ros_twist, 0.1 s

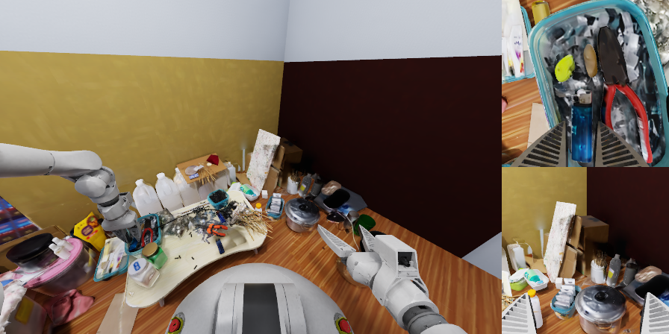R 336 -262 271, 94 -1 -34, -1 -100 1, 119. L 421 547 71, 1 8 -100, 28 -96 -8, 31. Base. Camera 36 24 706, 84 0 -55, 0 -100 0

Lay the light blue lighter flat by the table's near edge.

right_twist: {linear: {x: 0.000, y: 0.000, z: 0.000}, angular: {x: 0.00, y: 0.00, z: 0.00}}
right_gripper: {position: 0.119}
left_twist: {linear: {x: -0.007, y: 0.000, z: -0.013}, angular: {x: 0.01, y: 0.02, z: 0.01}}
left_gripper: {position: 0.032}
cmd_vel: {linear: {x: 0.000, y: 0.000}, angular: {z: 0.00}}
